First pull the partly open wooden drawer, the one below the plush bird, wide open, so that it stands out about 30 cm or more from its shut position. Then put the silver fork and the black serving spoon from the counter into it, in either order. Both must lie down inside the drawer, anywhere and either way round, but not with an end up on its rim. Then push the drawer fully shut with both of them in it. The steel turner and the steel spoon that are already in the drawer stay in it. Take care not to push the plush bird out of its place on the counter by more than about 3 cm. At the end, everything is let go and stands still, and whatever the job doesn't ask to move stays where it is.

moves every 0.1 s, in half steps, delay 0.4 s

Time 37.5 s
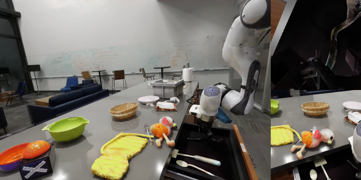C512 R597615436511591540507540408050e615465360

R474388482490536506500
R472386482491536508500
R470398481491534508500
R466410482489536509500
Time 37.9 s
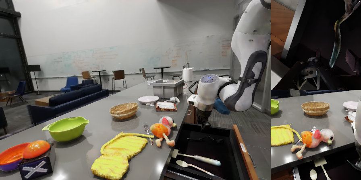C512 R594602435511592538493539408050e619457348

R452424483488538510500
R436430486489540512500
R418442491489540512500
R407452493489544512500
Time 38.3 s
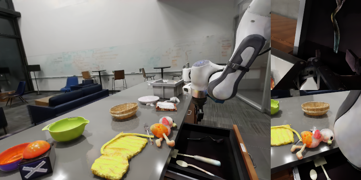C512 R589585434514594532473535410050e622452335

R400468494489544512493
R394478496488544513493
R390494497488544513493
R387506500488542513500
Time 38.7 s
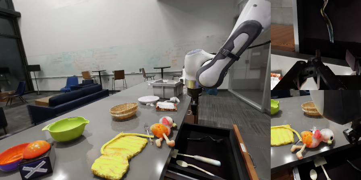C512 R581575431515595526454530417050e623450329

R385514501488542513495
R382516501486542512500
R382516501486542512500
R379514500486540512500
